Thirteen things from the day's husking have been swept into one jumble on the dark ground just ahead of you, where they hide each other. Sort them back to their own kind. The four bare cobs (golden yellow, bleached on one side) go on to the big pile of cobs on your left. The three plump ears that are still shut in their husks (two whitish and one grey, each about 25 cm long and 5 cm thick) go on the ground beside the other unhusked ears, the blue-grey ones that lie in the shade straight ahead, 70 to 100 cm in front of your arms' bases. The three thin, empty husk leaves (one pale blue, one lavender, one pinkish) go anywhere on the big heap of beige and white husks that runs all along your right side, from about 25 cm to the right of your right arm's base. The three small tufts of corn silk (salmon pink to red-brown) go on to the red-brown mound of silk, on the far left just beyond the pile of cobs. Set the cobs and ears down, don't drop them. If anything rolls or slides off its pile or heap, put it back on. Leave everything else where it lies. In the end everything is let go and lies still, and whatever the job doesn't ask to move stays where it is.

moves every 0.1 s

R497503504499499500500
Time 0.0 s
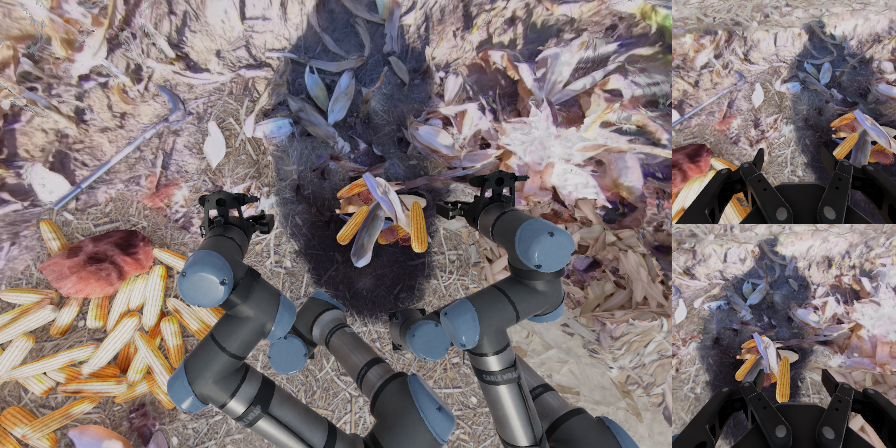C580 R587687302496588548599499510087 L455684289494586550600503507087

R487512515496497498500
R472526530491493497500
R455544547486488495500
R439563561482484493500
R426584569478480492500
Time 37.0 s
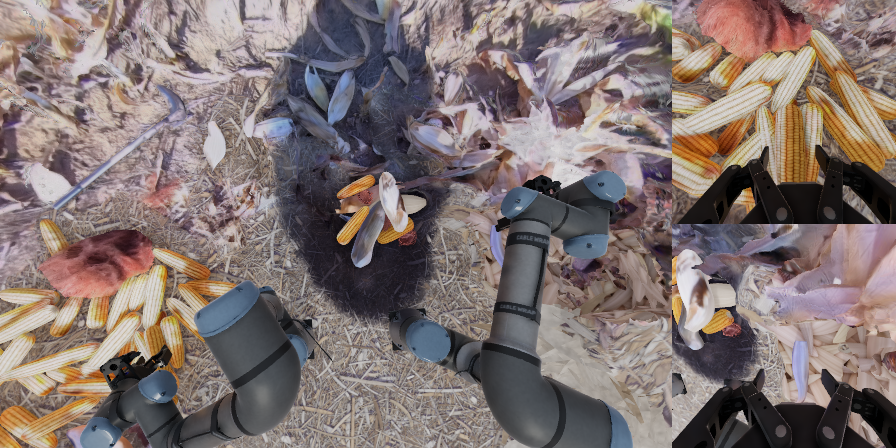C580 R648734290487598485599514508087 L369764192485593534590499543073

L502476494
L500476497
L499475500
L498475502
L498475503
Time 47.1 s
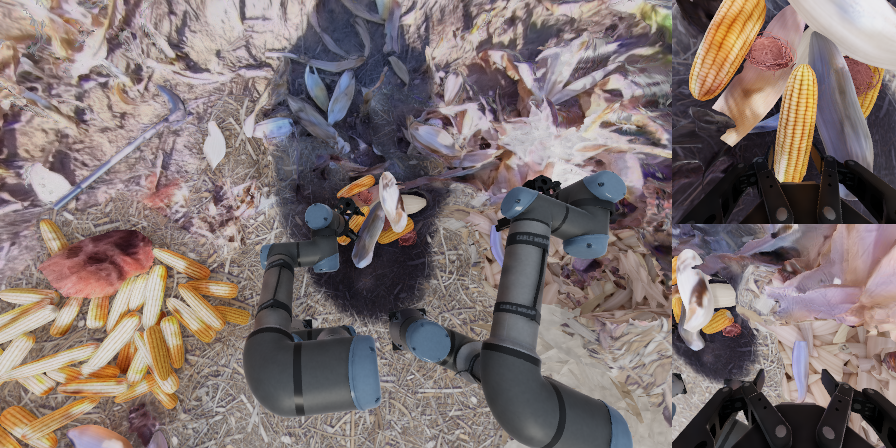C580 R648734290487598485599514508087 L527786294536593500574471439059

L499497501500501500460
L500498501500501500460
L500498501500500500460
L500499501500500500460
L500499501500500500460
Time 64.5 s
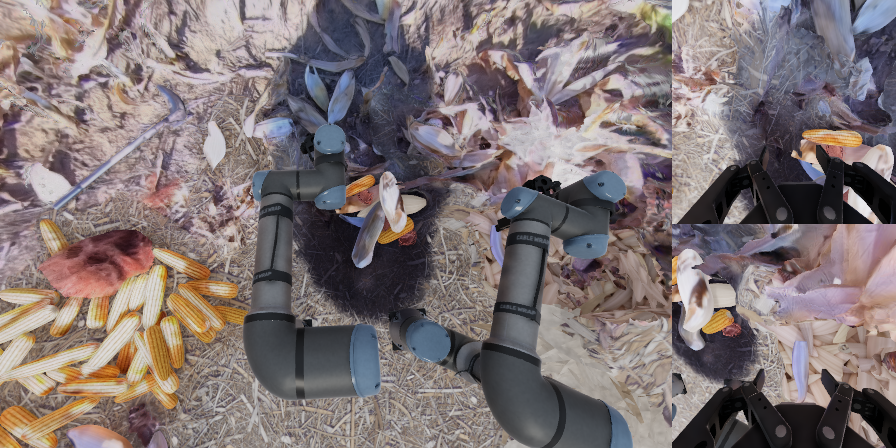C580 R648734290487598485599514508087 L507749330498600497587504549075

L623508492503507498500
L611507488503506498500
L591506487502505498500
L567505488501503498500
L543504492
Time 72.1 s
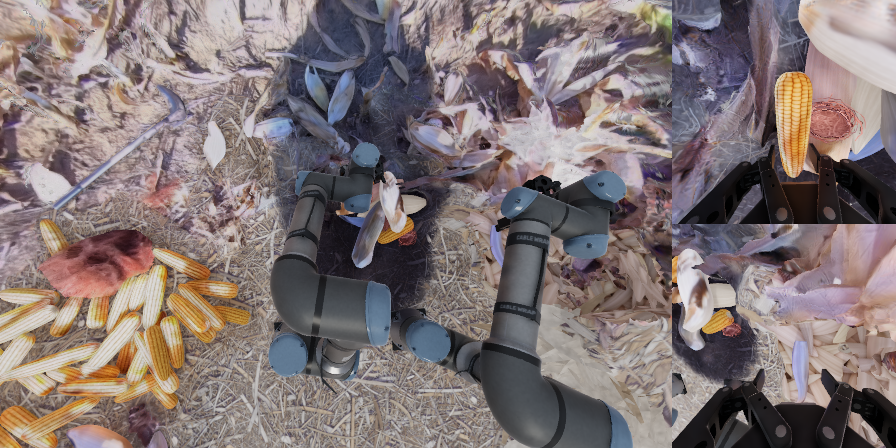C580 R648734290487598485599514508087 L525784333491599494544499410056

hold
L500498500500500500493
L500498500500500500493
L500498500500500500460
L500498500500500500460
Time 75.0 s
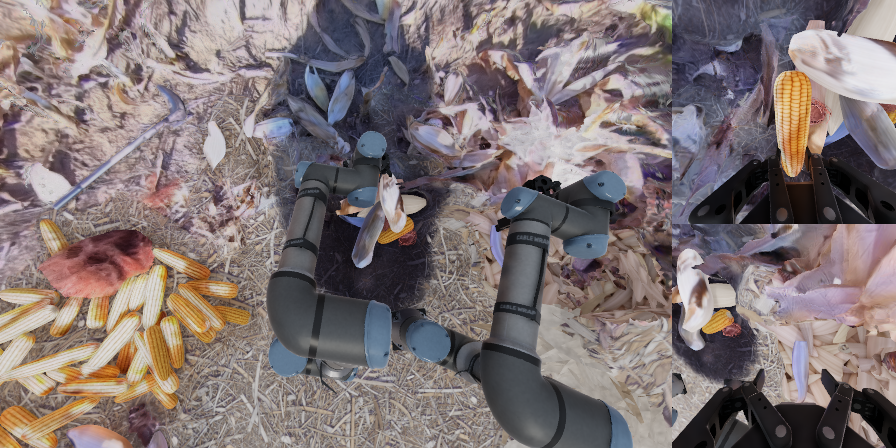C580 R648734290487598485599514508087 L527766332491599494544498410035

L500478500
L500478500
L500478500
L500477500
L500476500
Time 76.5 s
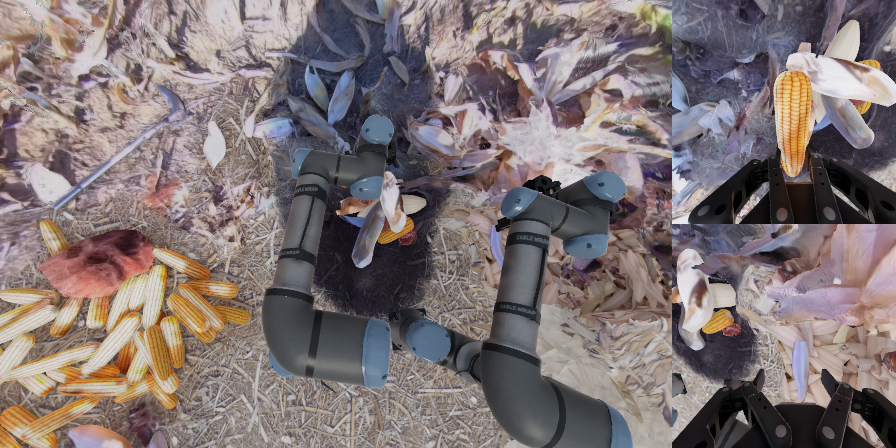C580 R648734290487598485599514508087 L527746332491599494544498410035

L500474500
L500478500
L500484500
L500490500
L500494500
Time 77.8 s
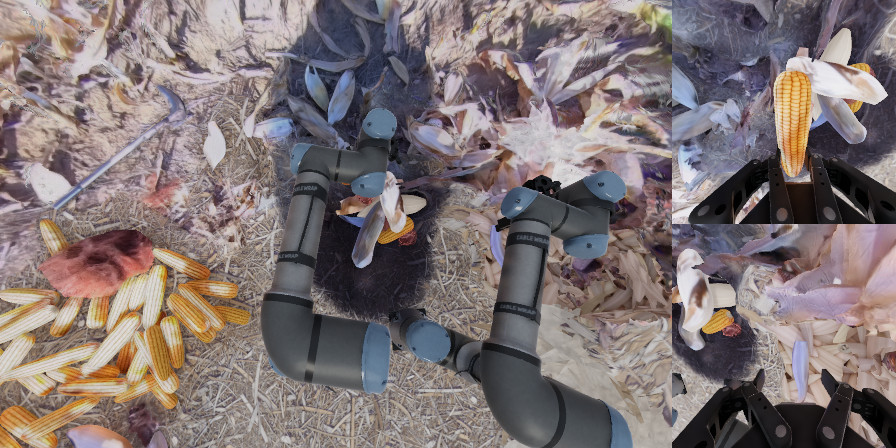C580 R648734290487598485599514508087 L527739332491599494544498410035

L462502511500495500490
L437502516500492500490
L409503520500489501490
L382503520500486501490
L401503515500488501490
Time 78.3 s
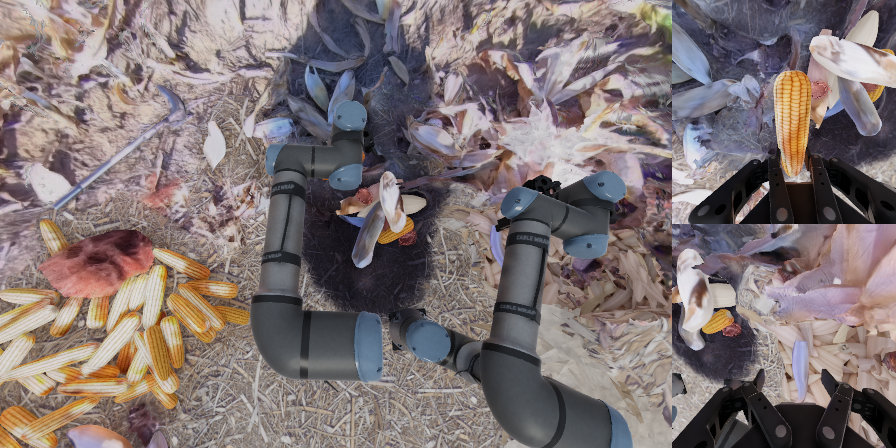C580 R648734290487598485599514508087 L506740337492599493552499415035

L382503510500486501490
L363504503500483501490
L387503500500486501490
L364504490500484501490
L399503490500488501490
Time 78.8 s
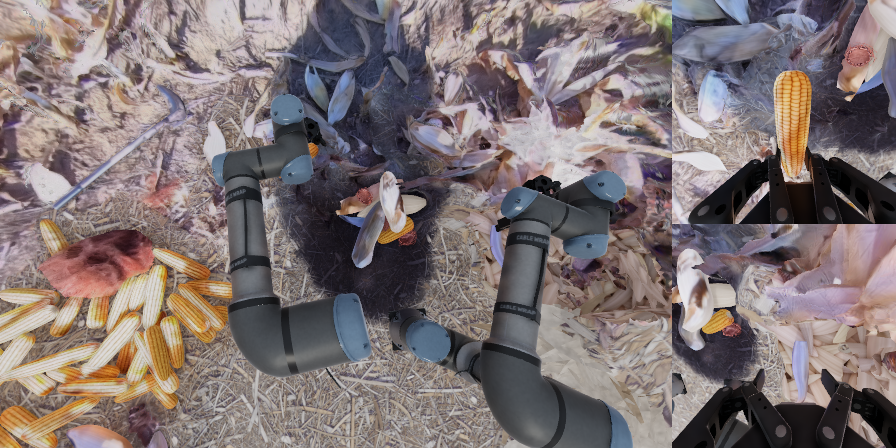C580 R648734290487598485599514508087 L470740339492599492565499424035

L373503478500485501490
L350504462500481501490
L375503465500484501490
L356504447499481501490
L394503457499486501490
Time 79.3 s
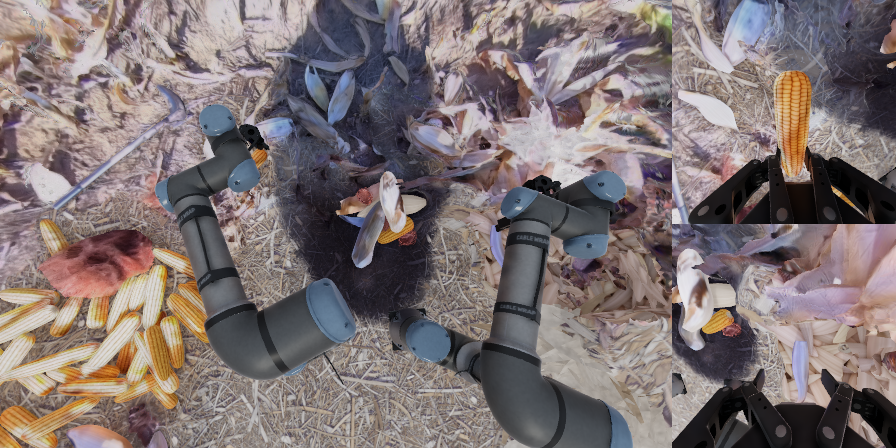C580 R648734290487598485599514508087 L431741330493599491577500436035

L375504438499483501490
L406503450499487501490
L386504427499484501490
L414503441499487501490
L396504418499484501490
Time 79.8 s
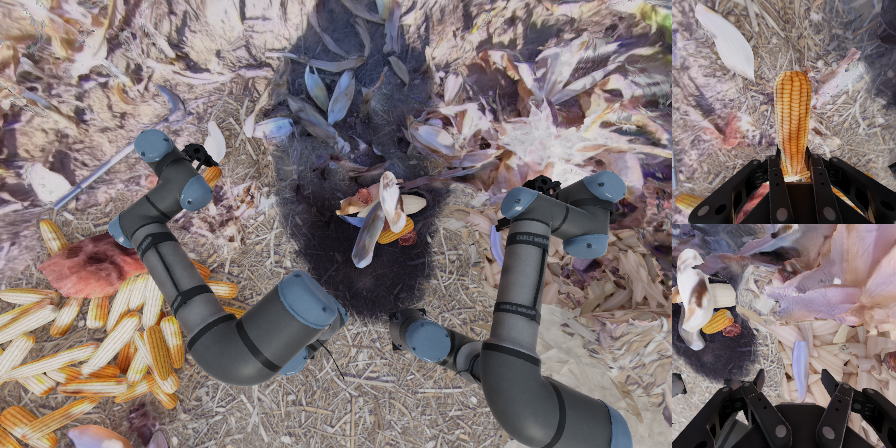C580 R648734290487598485599514508087 L399742312493599489586500448035

L422503435499487501490
L408504411499484501490
L401504389498481501490
L420503406499485500490
L418504389498483500490
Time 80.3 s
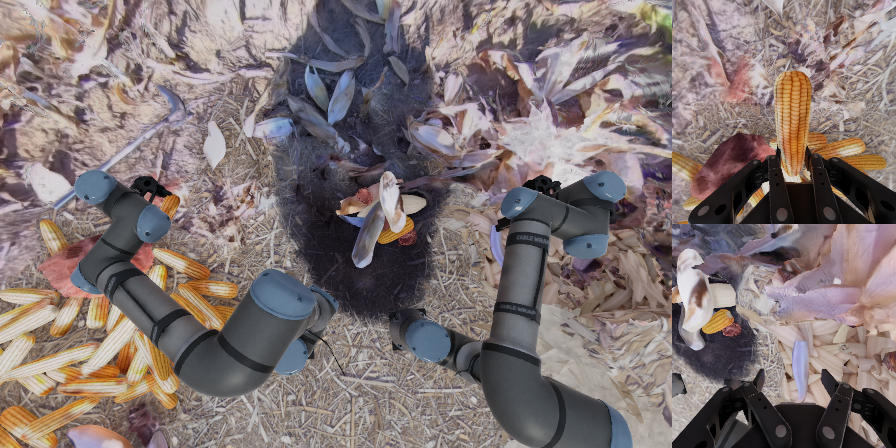C580 R648734290487598485599514508087 L372743286494599487593501464035

L443503417499488500490
L441503402498486500490
L444503390498484500490
L456503410499487500490
L459503403499487500490
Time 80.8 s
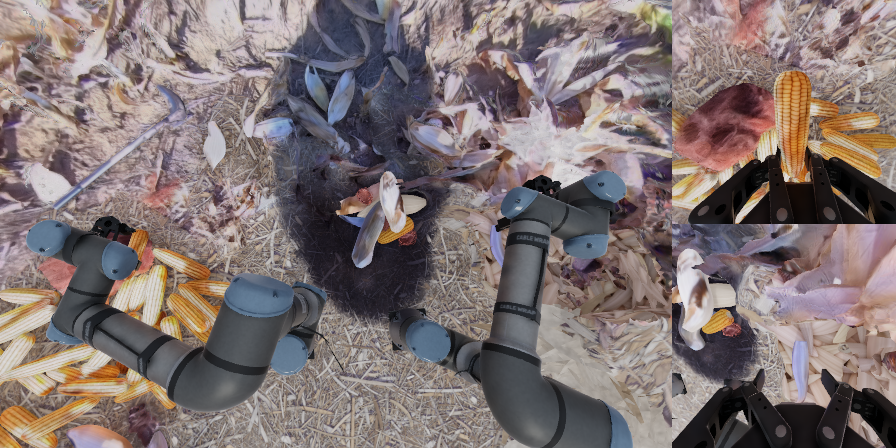C580 R648734290487598485599514508087 L354744257496599485598500478035

L465503404499487500490
L470503406498488500490
L476503415498489500490
L484502434499491500490
L491502456499494500490
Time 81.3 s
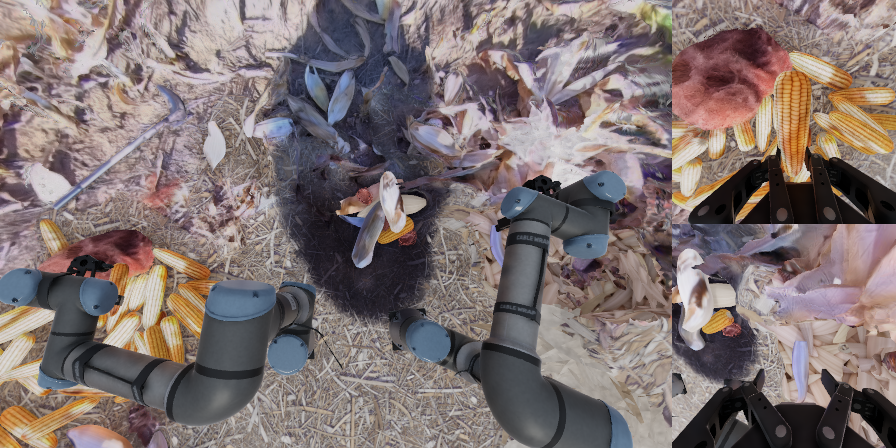C580 R648734290487598485599514508087 L346744232498599483599500490035

L495501474500497500490
L498501486
L499501493
L500501497
hold
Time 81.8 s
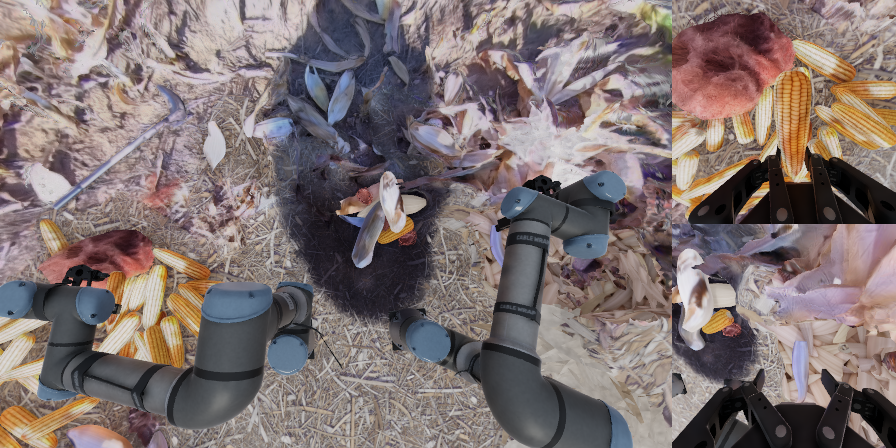C580 R648734290487598485599514508087 L345744227498599483600501492035

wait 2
L500506500
L500512500
L500518500
L500522500
L500524500
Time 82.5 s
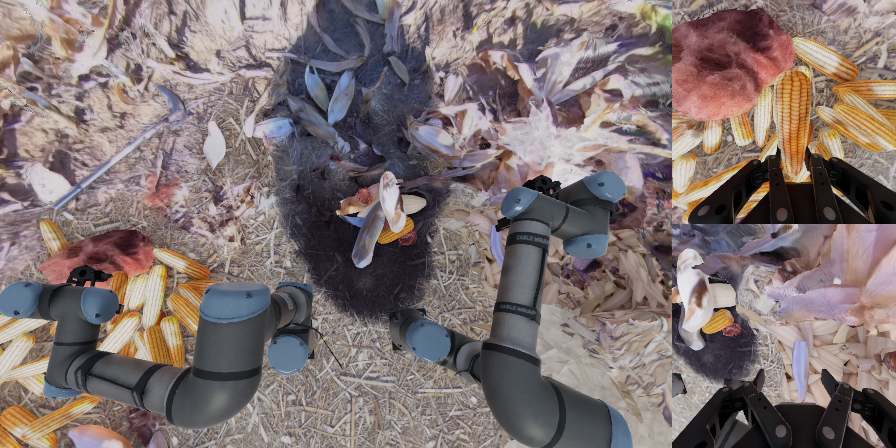C580 R648734290487598485599514508087 L345748227498599483600501491035

L500523500
L500524500
L500524500
L500525501
L500526501
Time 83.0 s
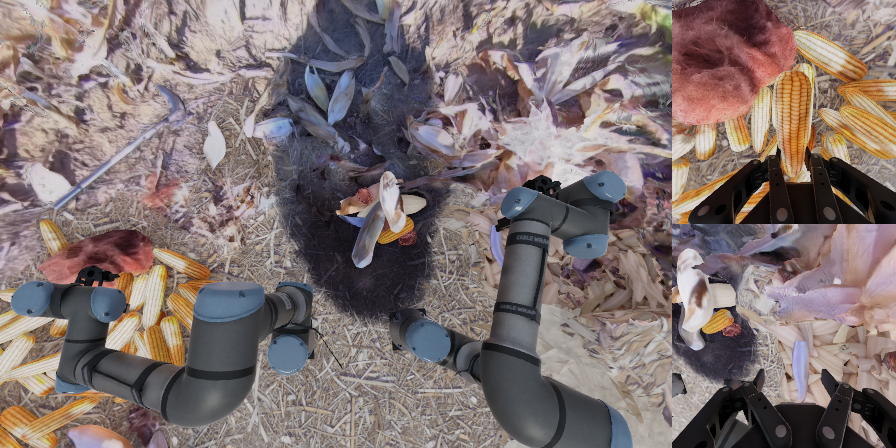C580 R648734290487598485599514508087 L345755226498599483600501491035

L500526501
L500524501
L500524501
L500524501
L500525500
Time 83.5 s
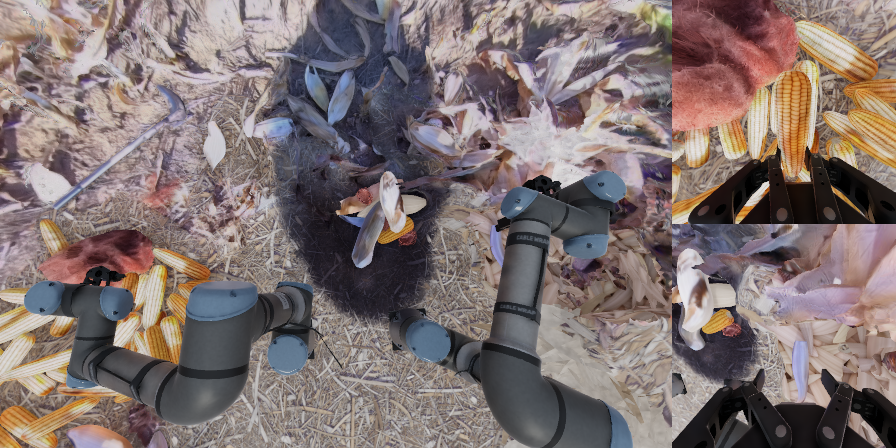C580 R648734290487598485599514508087 L345762226498599483600501491035

L500526500
L500526500
L500524501
L500521501
L500518501
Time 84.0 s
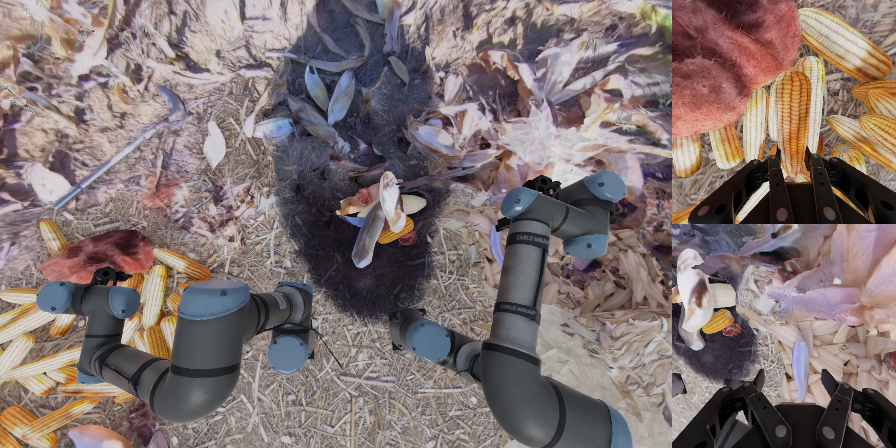C580 R648734290487598485599514508087 L345769226498599483600501491035

L500516501
L500515501
L501511501500500499522
L501508501500500499522
L501505501500500499522
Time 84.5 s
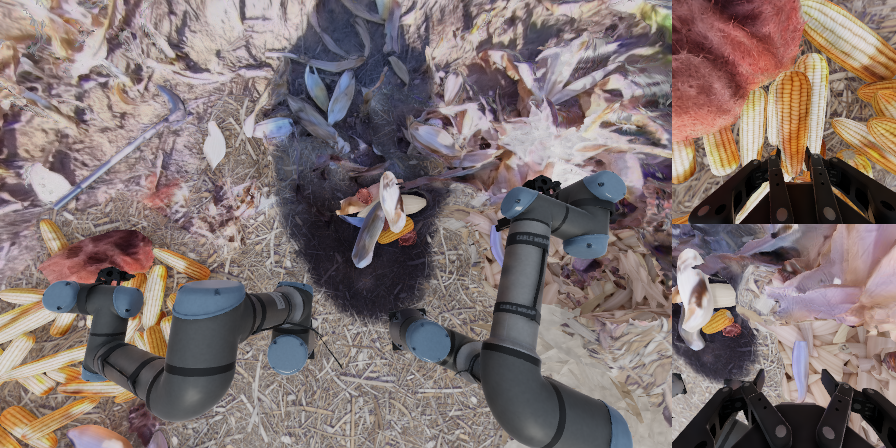C580 R648734290487598485599514508087 L345773226498599483600500491038

L500503500500500500522
L500502500500500500517
hold
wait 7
L500494501
L500488502
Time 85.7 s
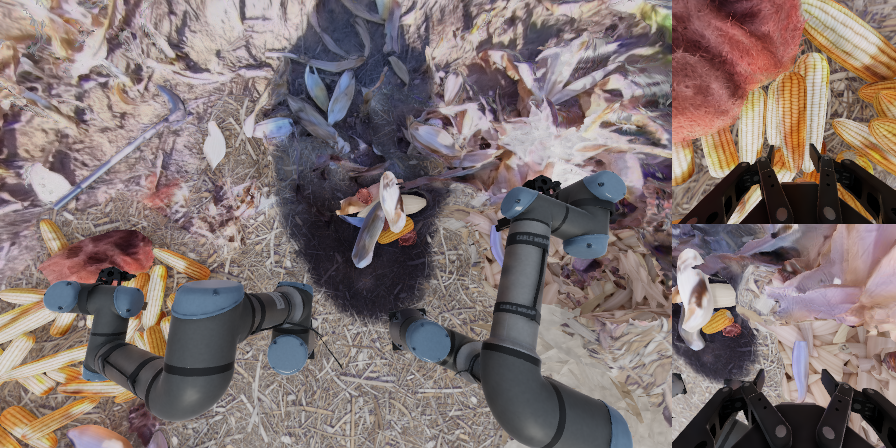C580 R648734290487598485599514508087 L345773227499599483600500491057

L500482503
L499477504
L500475505
L500475505
L500475503500500500508
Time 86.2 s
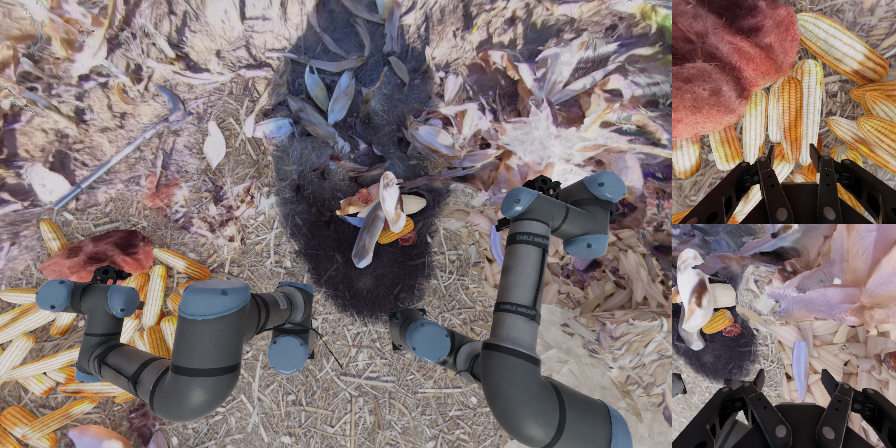C580 R648734290487598485599514508087 L345767228499599483600500491057

L499475501500500500508
L499474500500500500508
L499474499500500500508
L499473498
L499479498
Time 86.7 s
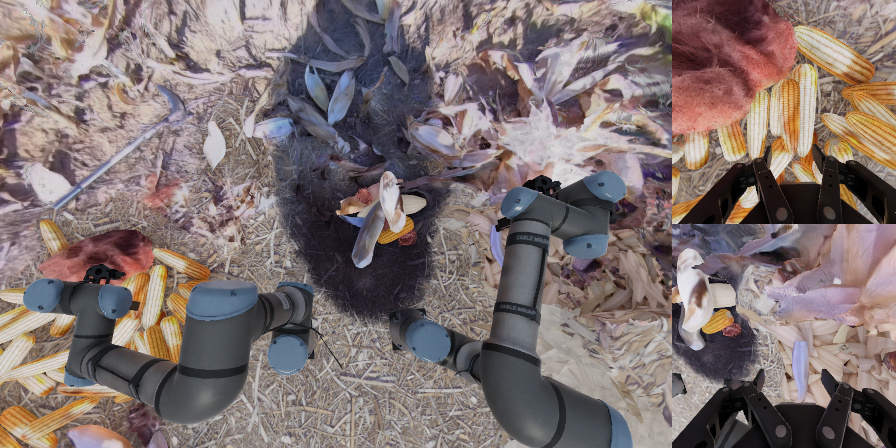C580 R648734290487598485599514508087 L345760228499599483600499491065

L499479498500500501508
L499479498500500501508
L499477497500500501508
L499475497500500500508
L499474497
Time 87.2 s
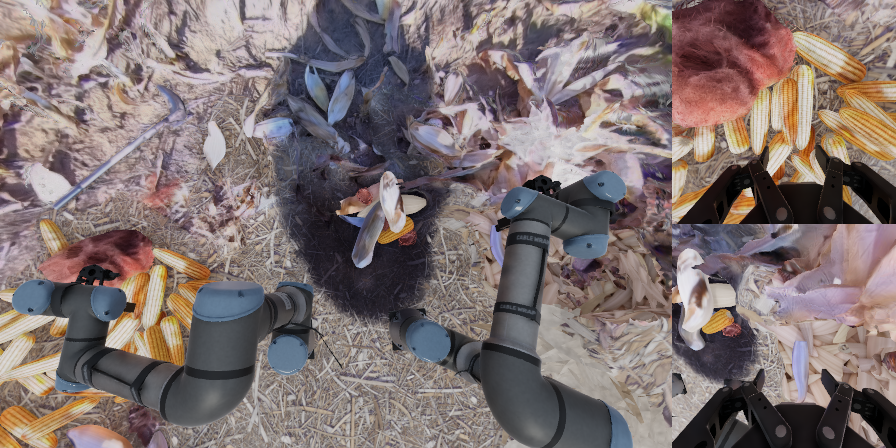C580 R648734290487598485599514508087 L345754227499599483600500491073

L499479498
L499485498
L499490499
L499494499
L499496499
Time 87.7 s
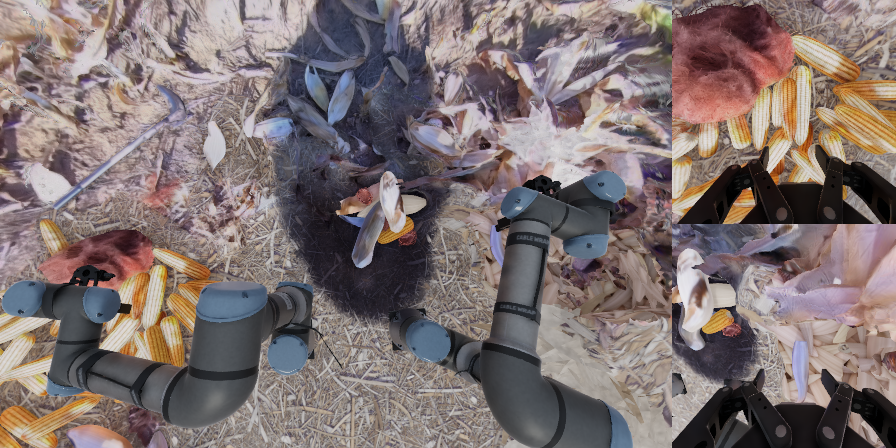C580 R648734290487598485599514508087 L345750227499599483600499491073

L499497499
L499498499
hold
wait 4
R496501504
R482504513499500499500
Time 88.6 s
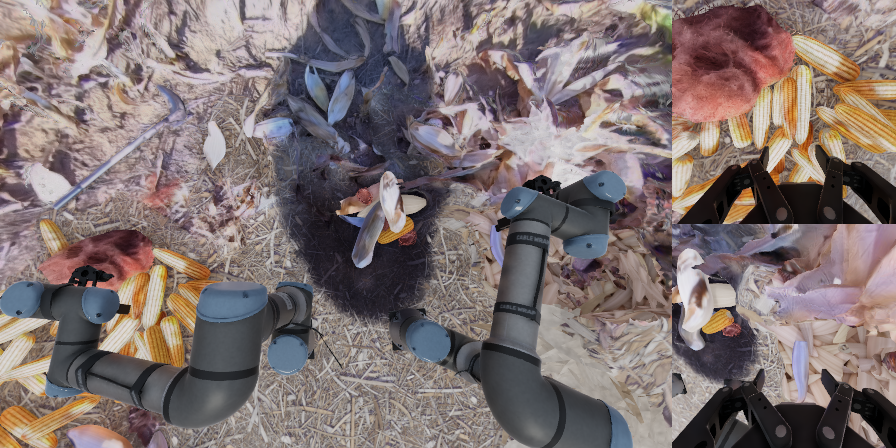C580 R647734290488598485599514508087 L345749226499599483600500491073

R461509527498500498500
R435515540498499497500
R409520549498499495500
R385524552498499494500
R404520540498499495500
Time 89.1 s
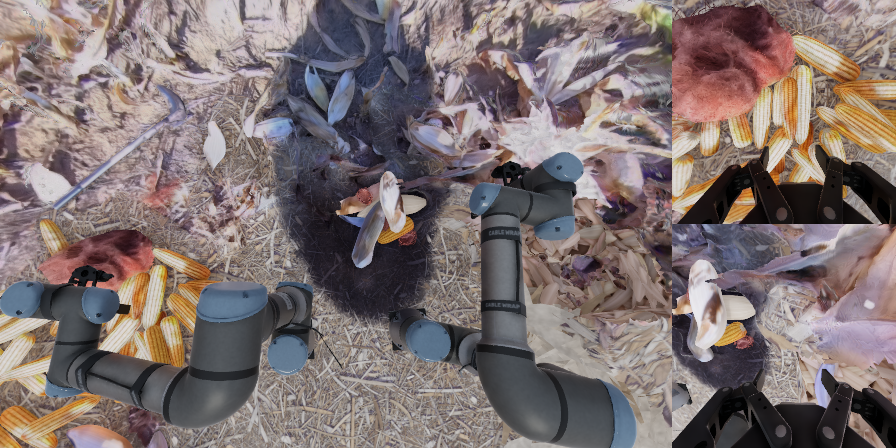C580 R627739302491598483599510509087 L345749226499599483600500491073

R391521535499499494500
R382522528499499494500
R369524521499499494500
R394519513500499495500
R394519505500499495500
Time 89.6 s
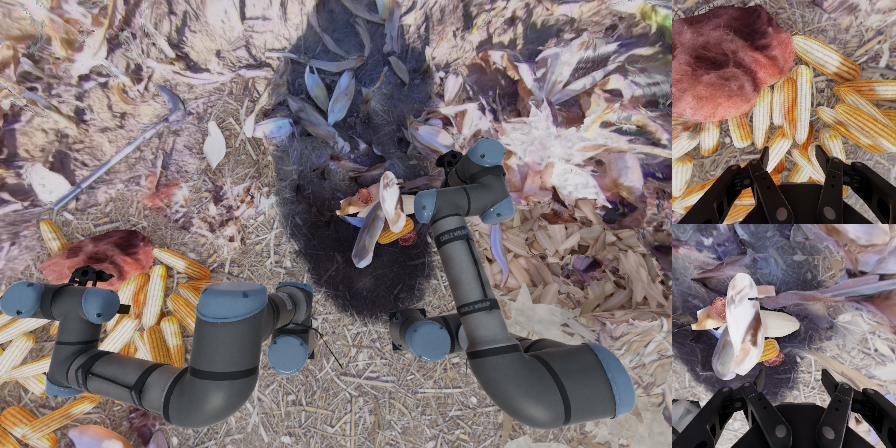C580 R593745311497598482599504510087 L345749226499599483600500491073

R402518498500499495500
R409517494501499496500
R427514492501499497500
R450510493
R471506495
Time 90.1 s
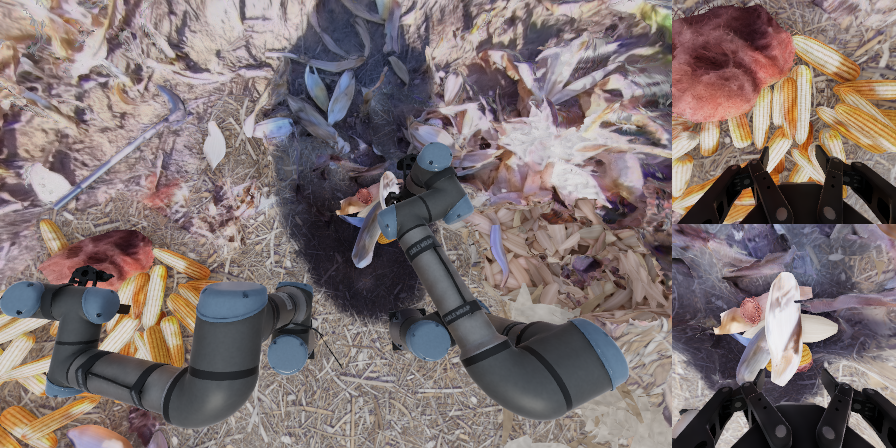C580 R569750309501598483599501511087 L345749226499599483600500491073

R485503497
R493501498
R497500499
hold
hold
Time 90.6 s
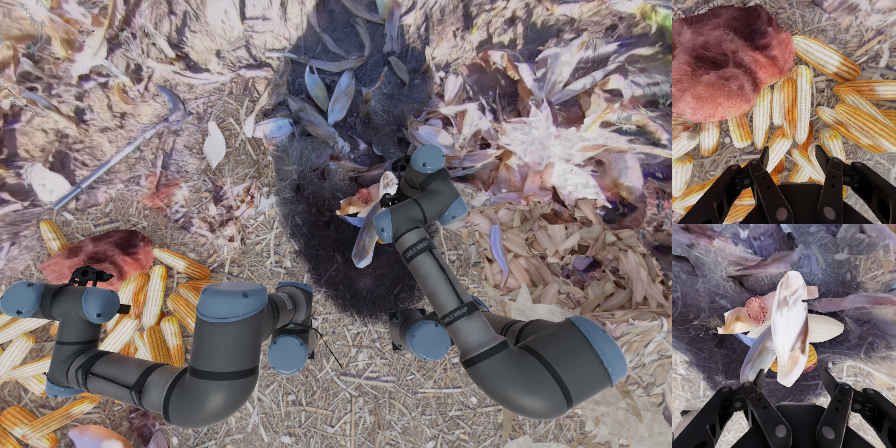C580 R566750309502599483599500511087 L345749226499599483600500491073

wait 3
R500506500
R500512499500498500500
R501518499
R501522498499497499500
R501524498499496499500
R501525498500496499500
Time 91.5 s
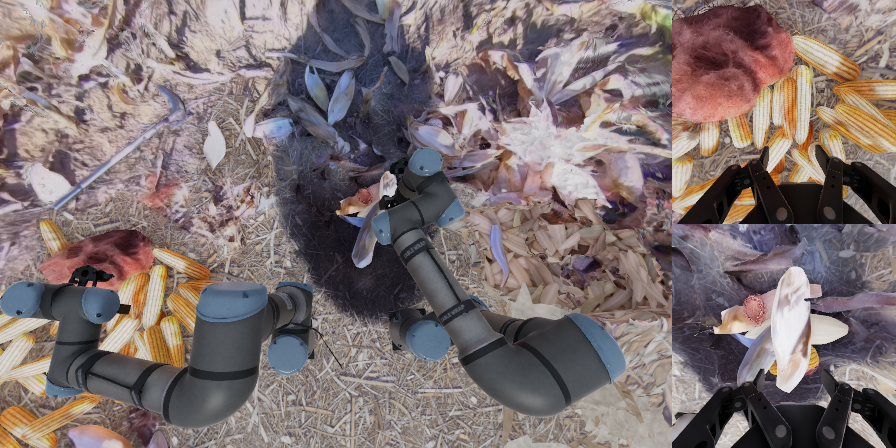C580 R566755308502599483599500513087 L345749226499599483600500491073

R501525498500496500500
R501525498500497500500
R501526497
R501526497
R501526496
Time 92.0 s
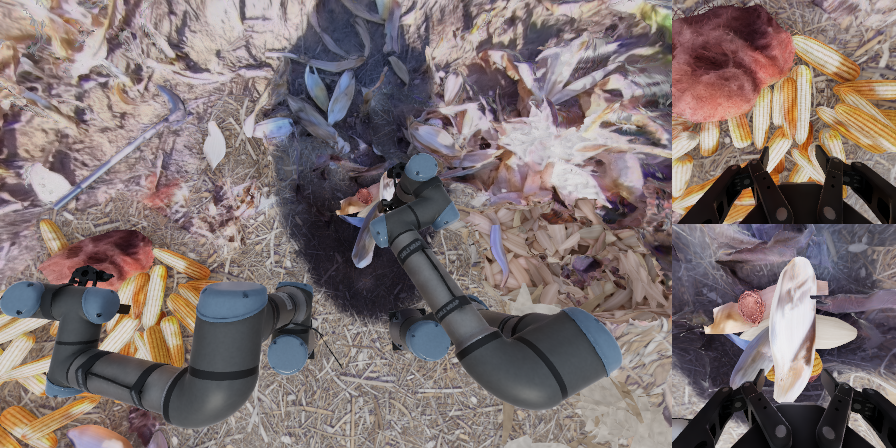C580 R566762308502599483599500516087 L345749226499599483600500491073

R501526496
R501524496
R501521497
R501518497
R501516497
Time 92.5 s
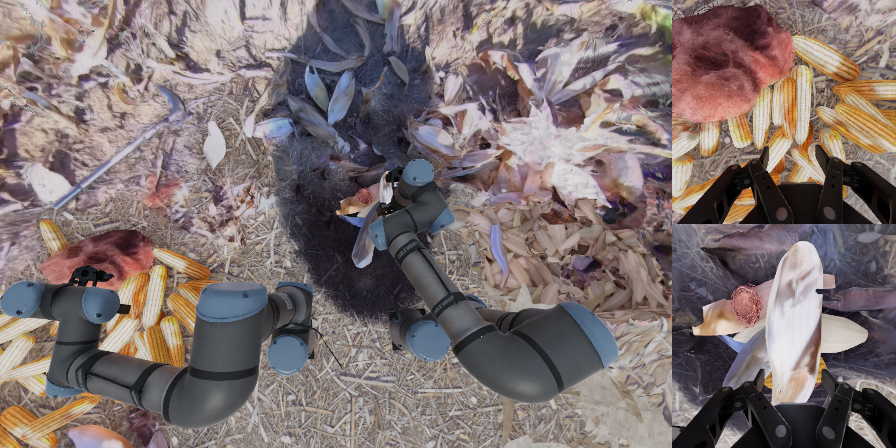C580 R566769306502599483599500516087 L345749226499599483600500491073

R501515497
R501509498
R500504499
R500500500500500500490
R500497501500500500490
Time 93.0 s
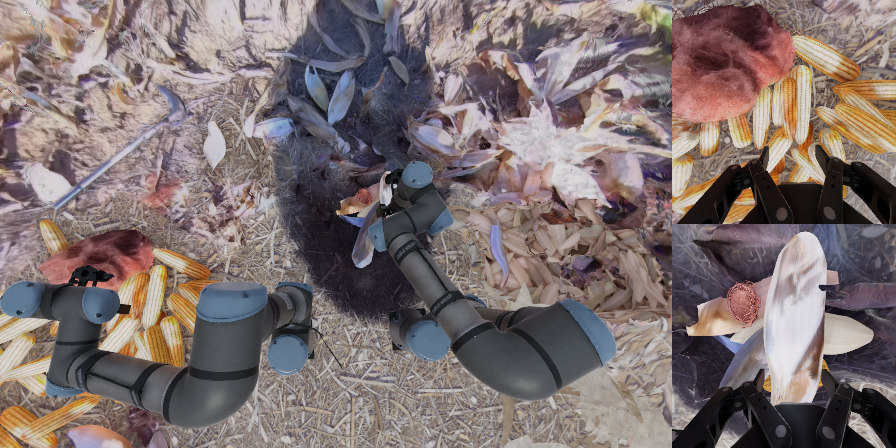C580 R566771306502599483599500516087 L345749226499599483600500491073

R500496501500500500481
R500495501500500500481
R500494502500500500479
R500495502500500500481
R500496502500500500460
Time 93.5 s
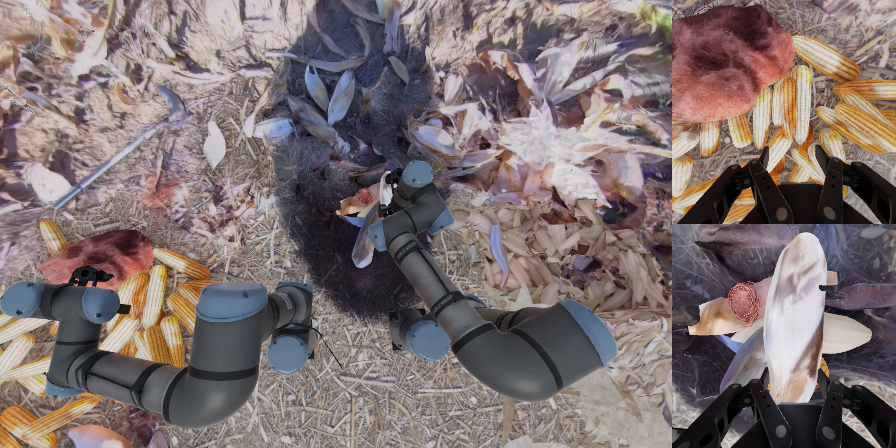C580 R566770306502598483599500516074 L345749226499599483600500491073

R500497502500500500460
R500498501500500500460
R500498501
hold
hold
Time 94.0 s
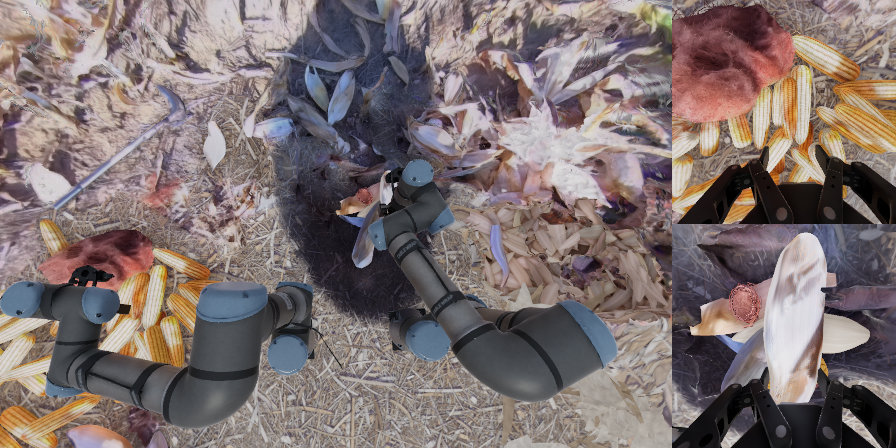C580 R566769306502598483599500516074 L345749226499599483600500491073

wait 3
R499495499
R499489498
R498483497
R497479497
R496477497
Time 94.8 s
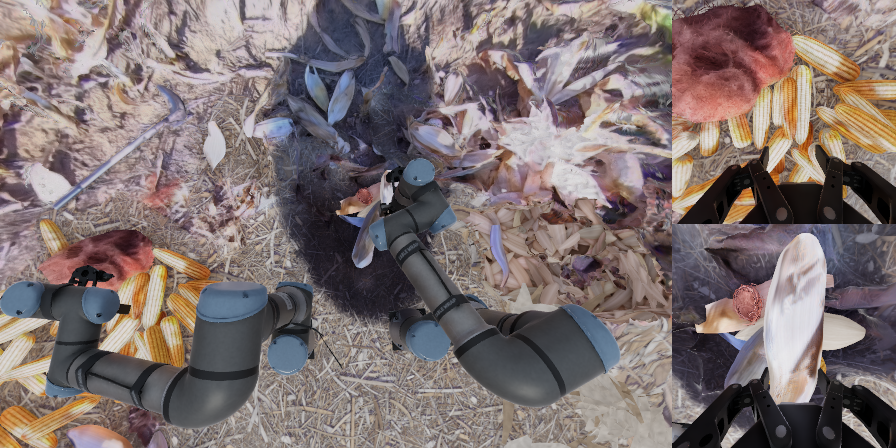C580 R566766306502598483599500516074 L345749226499599483600500491073

R496476497
R496478497
R497478497
R498478498
R498477499
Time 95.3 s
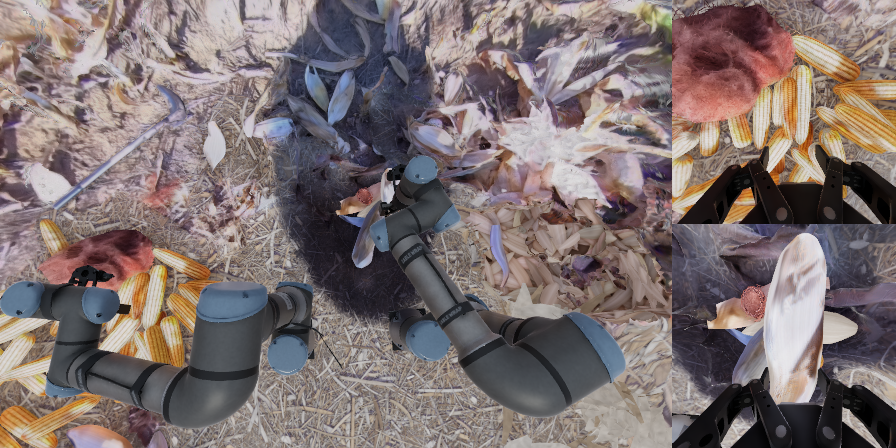C580 R565759305502598483599500516074 L345749226499599483600500491073

R499476499
R499475500
R499479500
R499479500
R499479500
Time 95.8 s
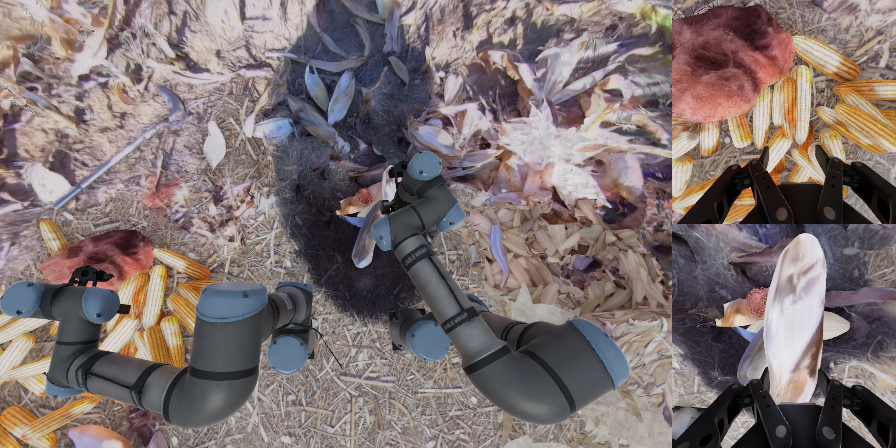C580 R565752305502598483599500516074 L345749226499599483600500491073

R499478500
R499476499
R499476499
R500479499
R500485500
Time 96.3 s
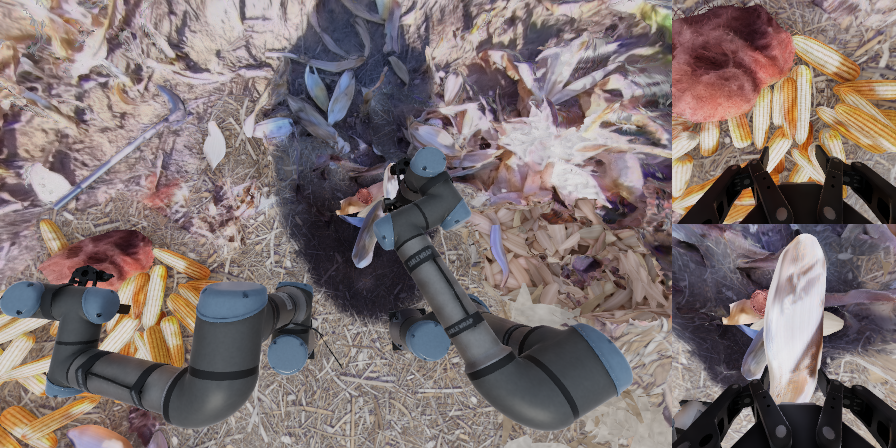C580 R565745305502598483599500516074 L345749226499599483600500491073

R500491500
R500495500
R499498500
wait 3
R496499507
R485500526501501503490
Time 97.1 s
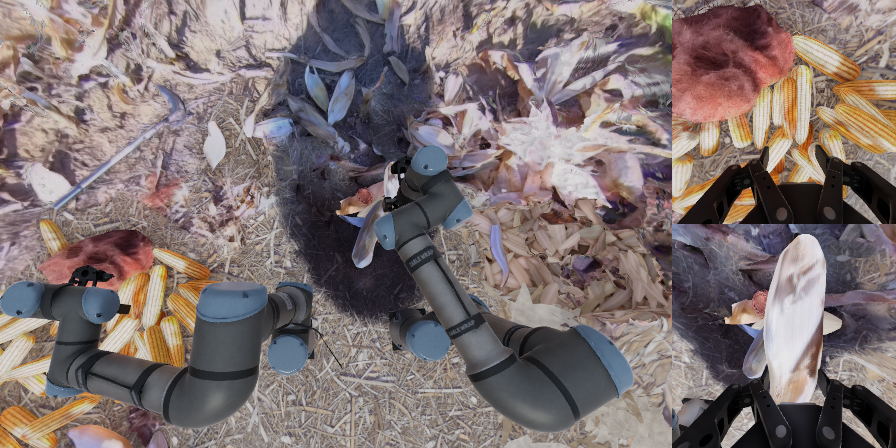C580 R565743305502599483599500516074 L345749226499599483600500491073

R471501554501503507490
R457506585502505512490
R447512612503506515490
R457512594503505513490
R457518603504505514490
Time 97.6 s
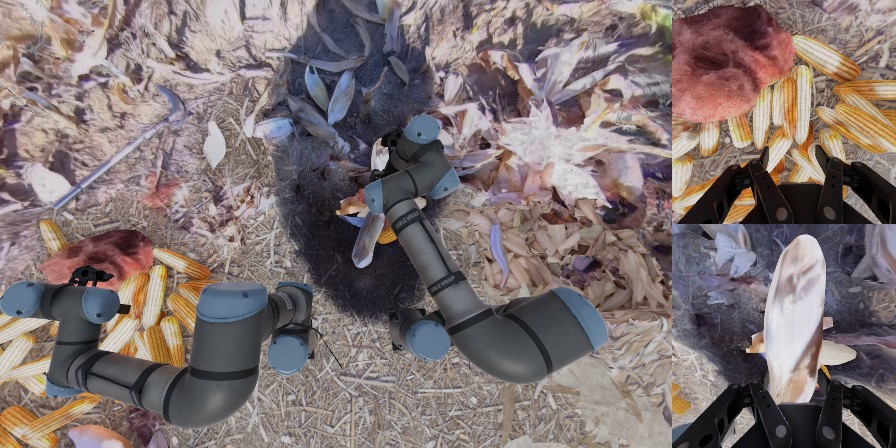C580 R553745329491598485599511512074 L345749226499599483600500491073

R460524603504505514490
R464527601504504513490
R471525585503504511490
R481520560502502508490
R489513536501501505490
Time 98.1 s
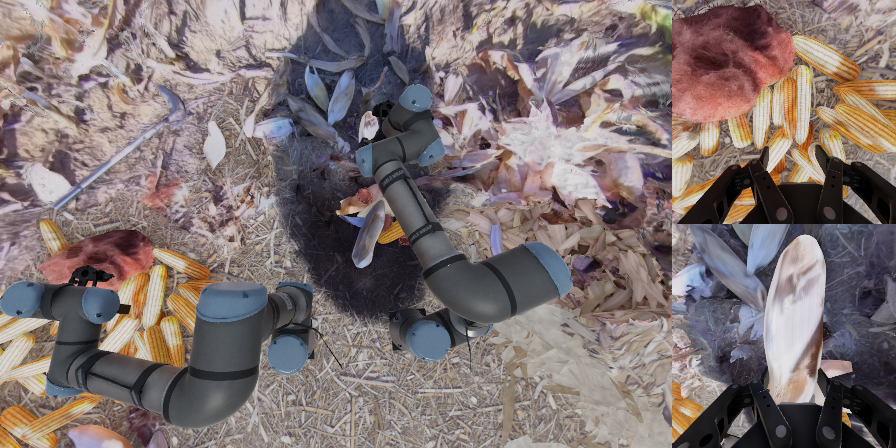C580 R543751355478597489597523508074 L345749226499599483600500491073

R495508519
R498505509
R500503505
R500502503
R501502501
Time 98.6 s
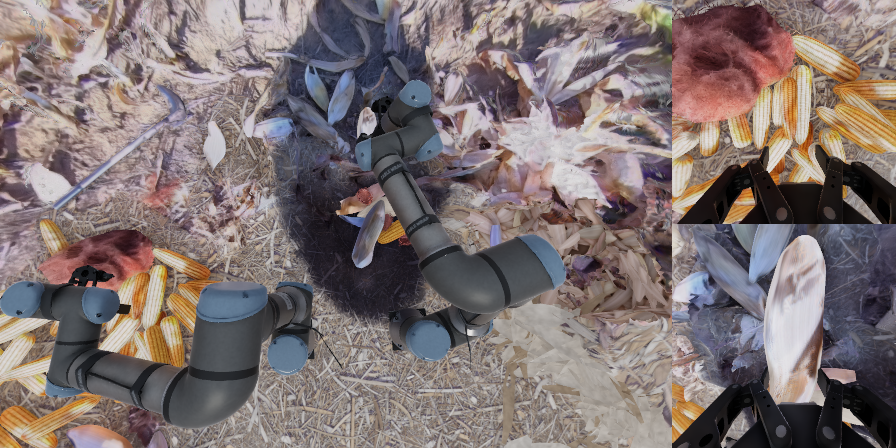C580 R542752359476597489597525508074 L345749226499599483600500491073

hold
hold
R499506501
R497512502
R496517504
R495520505
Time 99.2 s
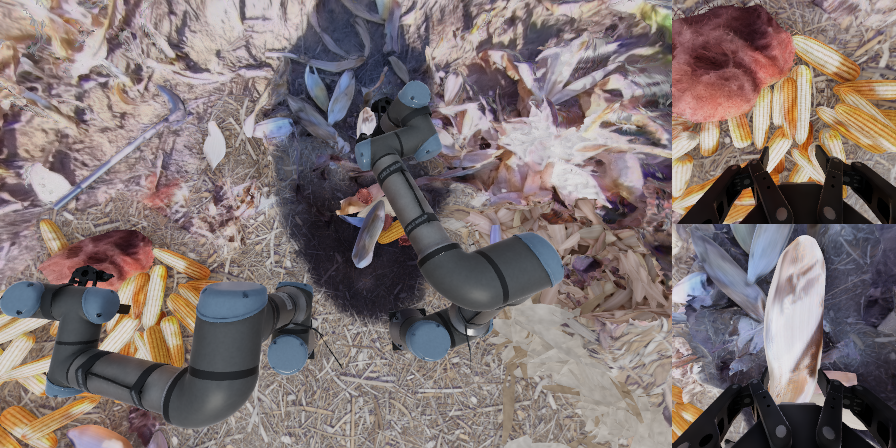C580 R542755360476597490597525508074 L345749226499599483600500491073

R494522505
R494522505
R494522505
R494523505
R494523505
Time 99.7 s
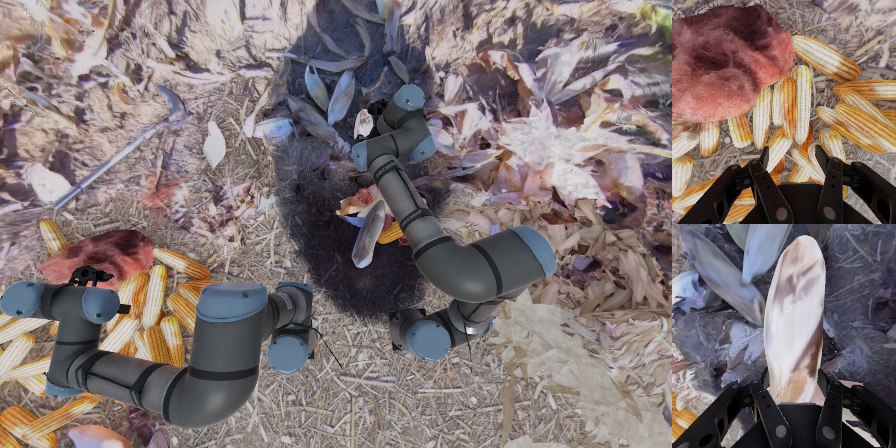C580 R540761362476597490597525508074 L345749226499599483600500491073

R494523505
R494524505
R494522505
R494521508
R493519511
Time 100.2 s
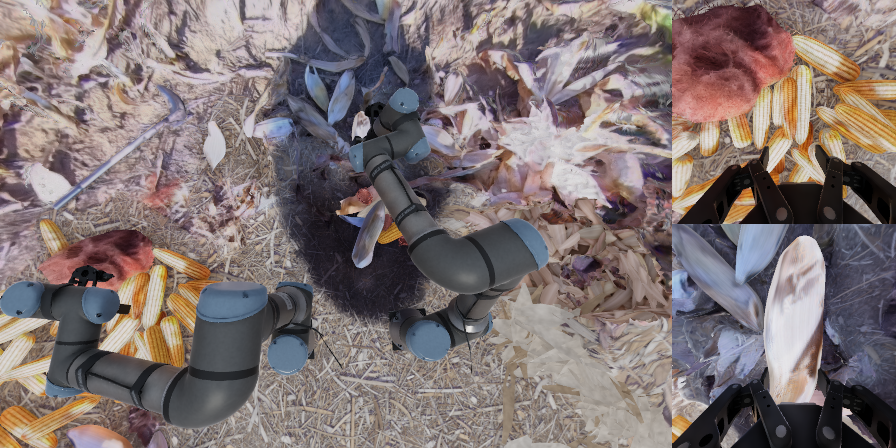C580 R538768363476597489597525508074 L345749226499599483600500491073

R493517514
R492515517
R492514518
R492514518
R493512516
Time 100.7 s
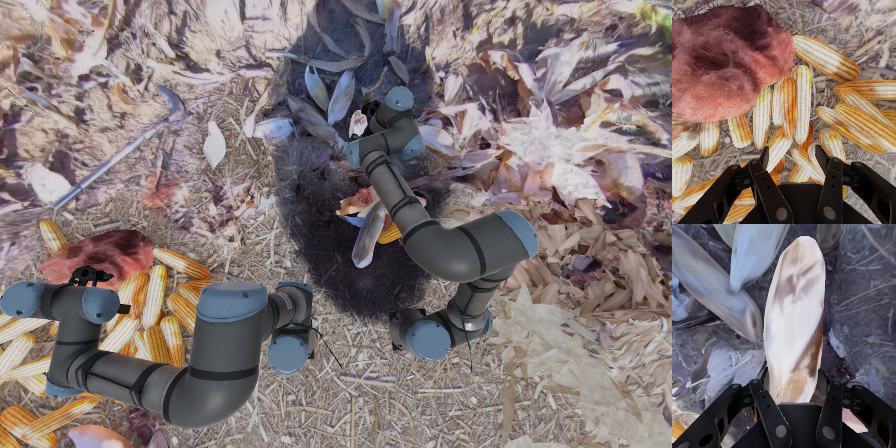C580 R537773368476597489597525508074 L345749226499599483600500491073

R495511511
R496509507
R497508504
R498508502
R498508501
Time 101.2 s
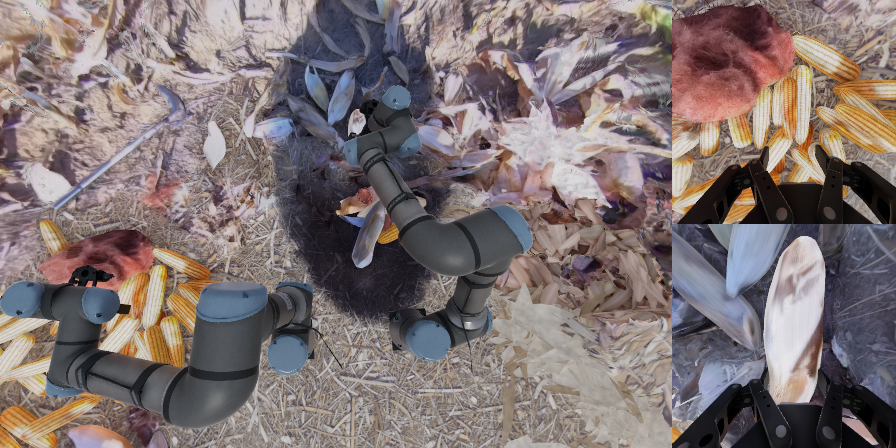C580 R536776371476597489597525508074 L345749226499599483600500491073

R499508500
R499506499500500499514
R499505499500500499514
R499503499500500499514
R500502499500500500514
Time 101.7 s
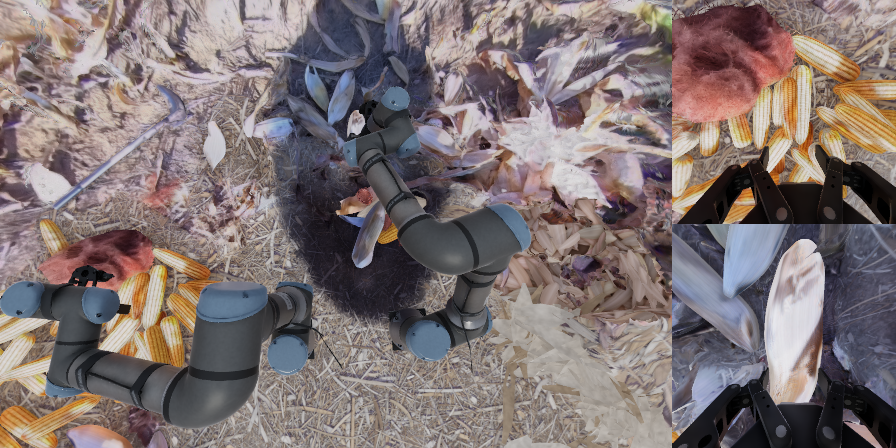C580 R535777371477597490597524508082 L345749226499599483600500491073

R500501499500500500512
R500501498
hold
hold
hold
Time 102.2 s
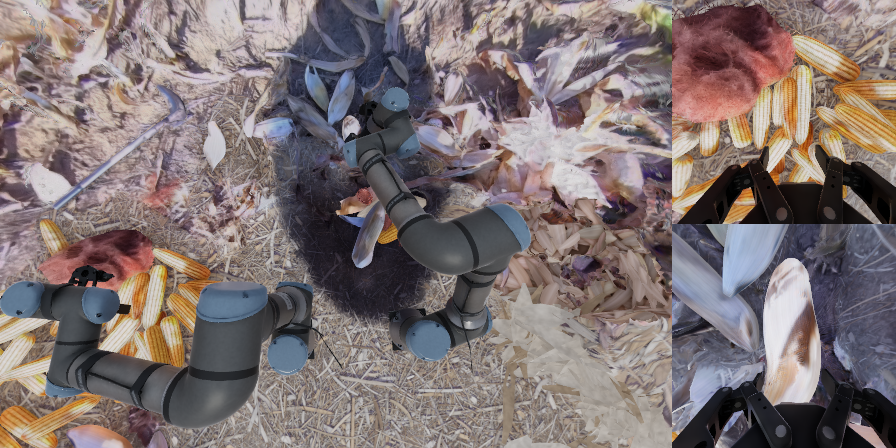C580 R535778371476597490597524508087 L345749226499599483600500491073

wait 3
R502493501
R503487502
R504482503
R505478504
R505476504
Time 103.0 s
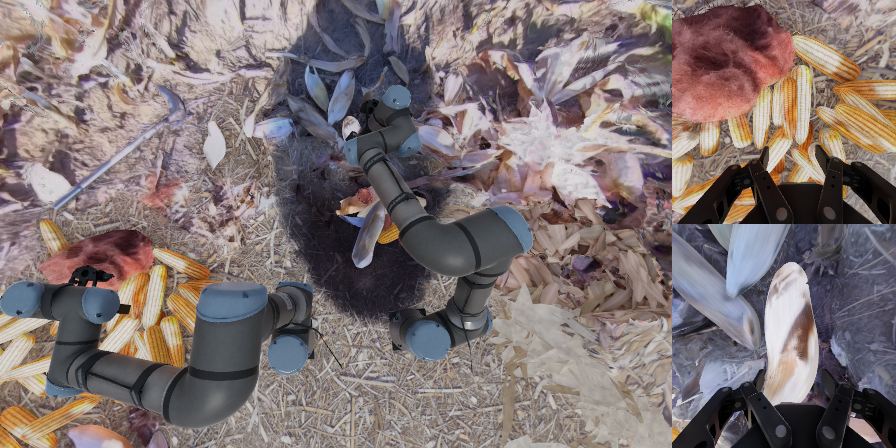C580 R536775371477597489597524508087 L345749226499599483600500491073

R505476504
R506476502
R506476500
R506475498
R506475497
